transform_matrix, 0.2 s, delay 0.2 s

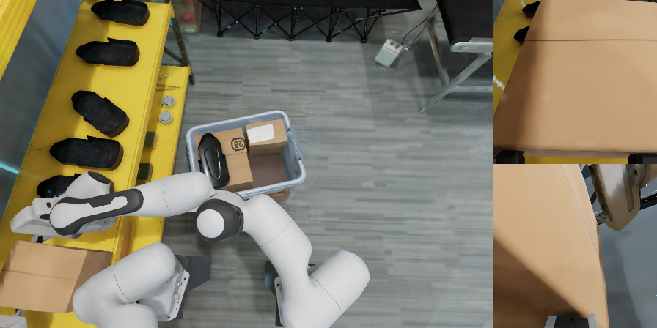R 88 605 248, -68 67 -30, 1 42 91, 0. L -105 629 259, 50 -2 -87, -4 -100 0, 70. Camera 72 -49 1120, 33 2 -94, 6 -100 0
right matrix: -0.733 0.015 -0.680 0.088 -0.614 0.416 0.671 0.605 0.292 0.909 -0.296 0.248; gripper: 0.000
left matrix: 0.867 -0.036 0.497 -0.105 -0.033 -0.999 -0.015 0.629 0.497 -0.003 -0.868 0.259; gripper: 0.070

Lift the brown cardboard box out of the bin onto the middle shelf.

right matrix: -0.699 0.008 -0.715 0.050 -0.666 0.356 0.655 0.618 0.259 0.934 -0.244 0.214
left matrix: 0.849 -0.027 0.527 -0.113 -0.022 -1.000 -0.017 0.638 0.527 0.002 -0.850 0.223
